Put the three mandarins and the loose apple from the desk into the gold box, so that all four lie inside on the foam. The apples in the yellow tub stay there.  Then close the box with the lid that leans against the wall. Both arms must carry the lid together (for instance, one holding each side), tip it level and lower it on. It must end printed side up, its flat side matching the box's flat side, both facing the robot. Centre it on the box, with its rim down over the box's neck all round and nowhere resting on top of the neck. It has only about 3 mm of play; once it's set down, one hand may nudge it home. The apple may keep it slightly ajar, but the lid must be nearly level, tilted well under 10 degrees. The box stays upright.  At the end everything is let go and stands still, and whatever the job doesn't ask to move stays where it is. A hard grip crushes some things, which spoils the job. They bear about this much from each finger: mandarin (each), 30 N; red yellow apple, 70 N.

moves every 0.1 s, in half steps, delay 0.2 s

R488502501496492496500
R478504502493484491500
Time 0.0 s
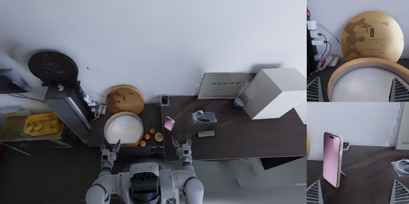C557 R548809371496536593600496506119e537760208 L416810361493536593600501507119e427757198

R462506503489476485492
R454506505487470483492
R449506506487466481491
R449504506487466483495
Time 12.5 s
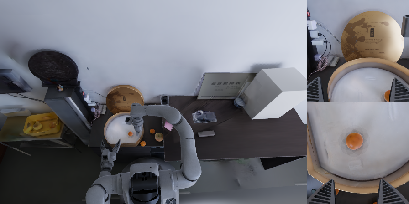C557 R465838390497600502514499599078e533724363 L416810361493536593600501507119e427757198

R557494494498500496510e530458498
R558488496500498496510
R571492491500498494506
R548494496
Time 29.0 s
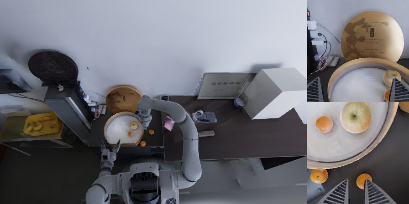C557 R479833397500600500543500590025e540719363 L416810361493536593600501507119e427757198

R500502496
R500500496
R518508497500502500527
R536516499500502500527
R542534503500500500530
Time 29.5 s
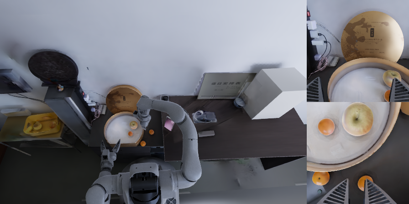C557 R479833397500600500543500590030e540719363 L416810361493536593600501507119e427757198

R536544507500500500518e524502500
R528544500500500500510e516500499
R508520503
R506518502
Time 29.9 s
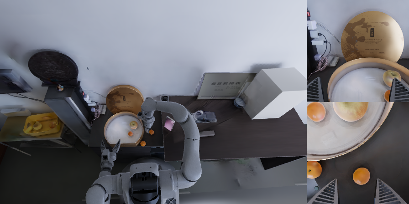C557 R487840397500600500544500590065e545720363 L416810361493536593600501507119e427757198

R508524503
R510526503
R508522503
R508518503
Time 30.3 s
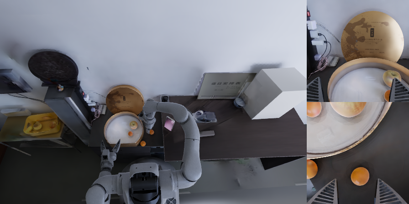C557 R488844397500600500543500590066e546721363 L416810361493536593600501507119e427757198

R506516502e500496500
R506514502e498494500
R498506502
R498506502
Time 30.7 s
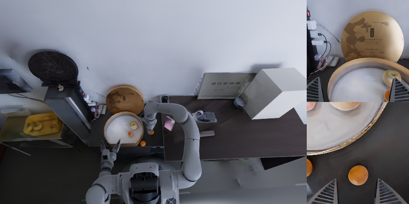C557 R490848397500600500544500590066e547722364 L416810361493536593600501507119e427757198

R500510500
R502508502
R502506502
R500502504
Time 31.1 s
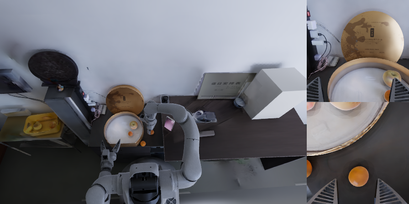C557 R490849397500600500543500590066e547722364 L416810361493536593600501507119e427757198

R502502504
R502502504
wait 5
R498522498
R496544498
R496552498500500500495
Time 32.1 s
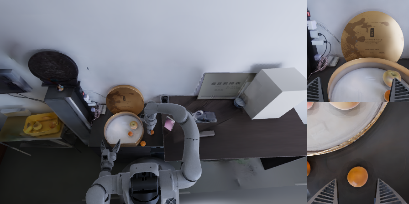C557 R490850397500600500543500590066e546723364 L416810361493536593600501507119e427757198

R498548498500500500495
R498536500500500500493
R498526500500500500493
R498514498500500500493
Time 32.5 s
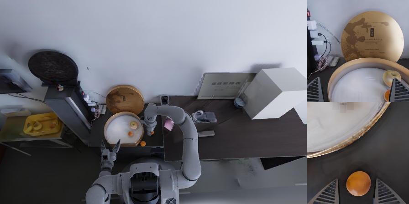C557 R490859397500600500544500590060e545729364 L416810361493536593600501507119e427757198

R500506498500500500493
R500500500500500500493
R500500500500500500493
R500500500500500500493
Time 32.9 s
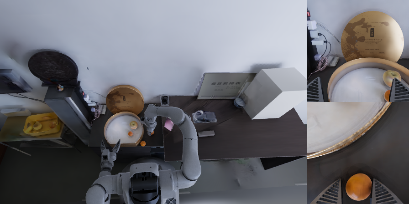C557 R490862397500600500544500590049e545731364 L416810361493536593600501507119e427757198

R500500500500500500493
R500500500500500500493
R500500500500500500493
R500500500500500500493
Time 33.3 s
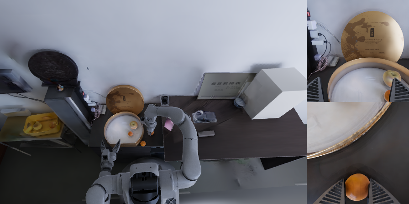C557 R490862397500600500544500590039e545731364 L416810361493536593600501507119e427757198

R500500500500500500495
R500500500500500500495
R500488500500500500507
R500476500
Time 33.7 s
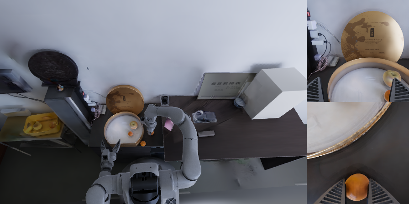C557 R490862397500600500544500590038e545730364 L416810361493536593600501507119e427757198

R500452500
R498436500e512470501
R494412502e512458499
R496400500
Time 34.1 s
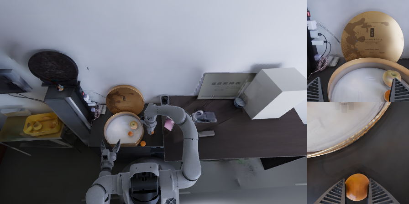C557 R489856397499600500543500590038e546727364 L416810361493536593600501507119e427757198

R468404494
R443416490
R429448487
R427476487
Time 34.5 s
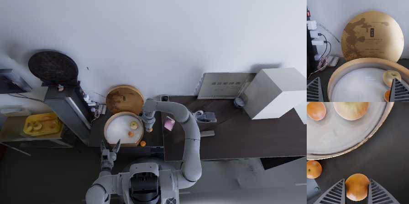C557 R485839395499600500544501590038e545719363 L416810361493536593600501507119e427757198

R431490483e430490491
R431506479e431498489
R427512485
R431518483
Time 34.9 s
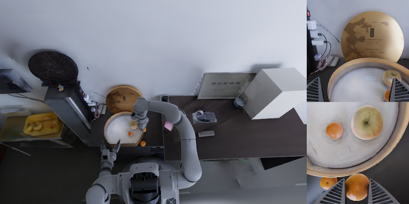C557 R472835393500600500544500590038e533717362 L416810361493536593600501507119e427757198

R451542482
R465560483
R473564486
R483540491
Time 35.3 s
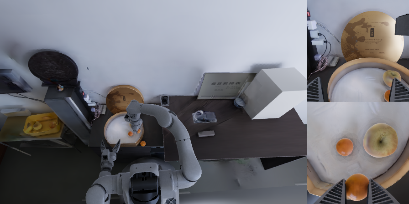C557 R460840391499600501544500590038e523721360 L416810361493536593600501507119e427757198

R490532493
R496534500
R498534498
R498528496
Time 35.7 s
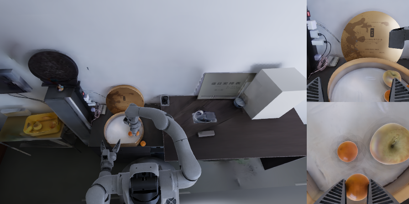C557 R458849390500600501544500590038e519728359 L416810361493536593600501507119e427757198

R498522498
R496518498
R496514498
R498512498
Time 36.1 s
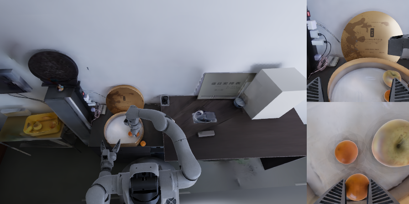C557 R458854389500600500544500590038e518732359 L416810361493536593600501507119e427757198

R498510500
R498510500e500520498
R498510498e500520498
R504510494
